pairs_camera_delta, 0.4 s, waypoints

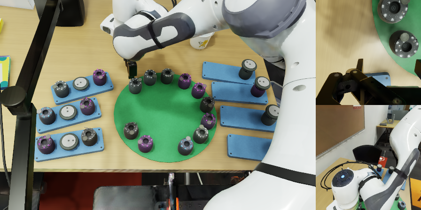R -107 -134 1008, -8 51 86, 26 84 -48, 81. Camera 877, 9 -53 -84

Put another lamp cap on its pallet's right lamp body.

position x=-172 y=+27 z=-17 rotation rx=-1.2 ry=-5.3 rz=-8.9 grip=+1
